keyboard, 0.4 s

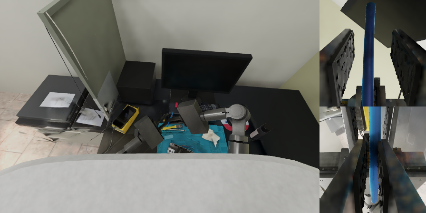R 58 645 344, -75 63 21, 49 74 -45, 7. L 46 672 378, 79 -15 60, -48 -75 45, 27. Base. Camera 909, 0 83 56, 100 0 0

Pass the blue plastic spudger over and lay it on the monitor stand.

R> x4 L> d3 r1 x2
